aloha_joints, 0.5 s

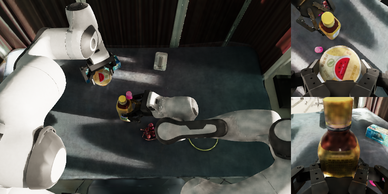R joints -60 70 64 -148 -34 184 -110, 439 57 123, 14 86 -49, 99 -16 0, 54. L joints -18 4 12 -116 -10 109 97, 511 154 273, -20 -12 -97, -58 82 2, 76. Camera 21 -37 1142, 43 1 -90, 5 -100 1
[-0.311, 0.078, 0.202, -2.019, -0.169, 1.898, 1.693, 0.89, -1.046, 1.216, 1.119, -2.577, -0.586, 3.218, -1.923, 0.63]

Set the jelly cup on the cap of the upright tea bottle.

[-0.332, 0.092, 0.177, -2.028, -0.216, 1.917, 1.672, 0.89, -1.018, 1.322, 1.078, -2.530, -0.612, 3.224, -1.970, 0.47]
